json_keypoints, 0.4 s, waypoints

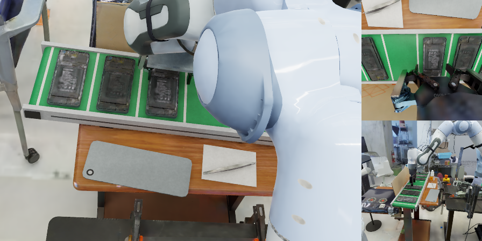R 659 41 74, 0 0 -100, 12 99 0, 88. Camera 1 200 893, 54 -18 -82, -9 -98 15
{"arm": {"points": [659.3, 41.4, 193.5, 653.0, -12.2, 73.6, 665.8, 94.8, 73.5]}}

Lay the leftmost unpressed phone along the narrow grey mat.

{"arm": {"points": [630.6, -136.1, 204.4, 628.2, -189.8, 84.4, 632.5, -82.2, 84.5]}}
